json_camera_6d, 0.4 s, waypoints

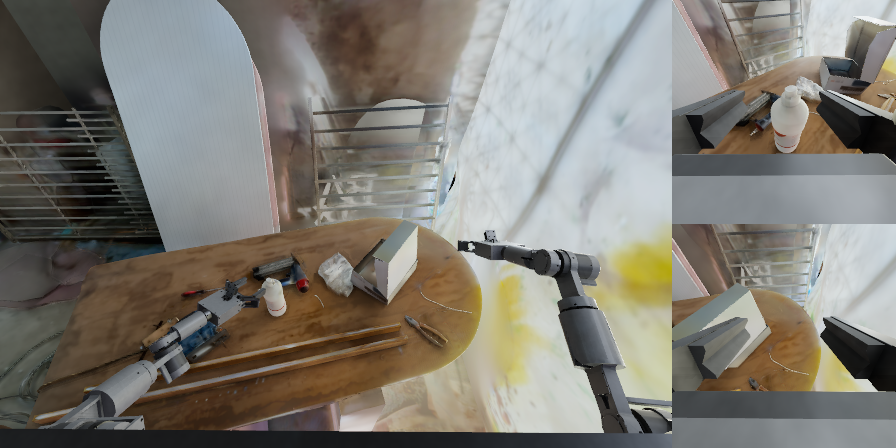R 459 65 973, 2 -6 100, 100 -1 -2, 74. L -292 220 1046, 46 -25 85, 86 38 -35, 74. Base. Camera 1161, 0 -70 -72
{"right": {"position": [0.459, 0.065, 0.973], "rotation": [-0.011, -0.998, -0.055, 1.000, -0.011, -0.017], "gripper": 0.074}, "left": {"position": [-0.292, 0.220, 1.046], "rotation": [0.232, -0.892, -0.389, 0.857, 0.376, -0.352], "gripper": 0.074}, "base": [0.000, 0.000, 0.000]}

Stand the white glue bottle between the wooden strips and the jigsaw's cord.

{"right": {"position": [0.459, 0.065, 0.973], "rotation": [-0.011, -0.998, -0.056, 1.000, -0.010, -0.018], "gripper": 0.074}, "left": {"position": [-0.273, 0.233, 1.069], "rotation": [0.181, -0.854, -0.487, 0.856, 0.381, -0.350], "gripper": 0.074}, "base": [0.000, 0.000, 0.001]}
